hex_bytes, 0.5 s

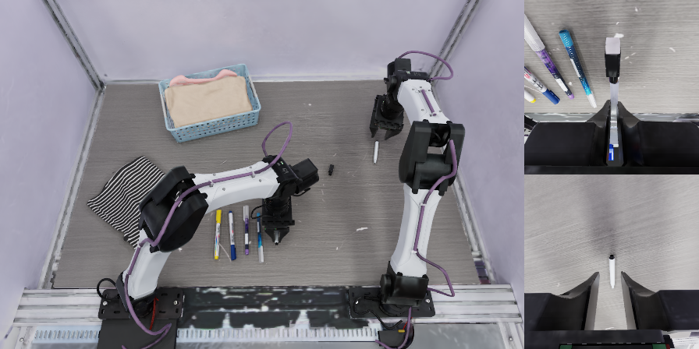R 340 896 642, 5 97 26, 97 1 -24, 34. L 20 905 324, 0 100 -6, 100 0 0, 8. Camera 949, -2 87 49, 100 2 0

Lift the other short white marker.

8077FB8018008018029AD7F87F3809808804803FFF
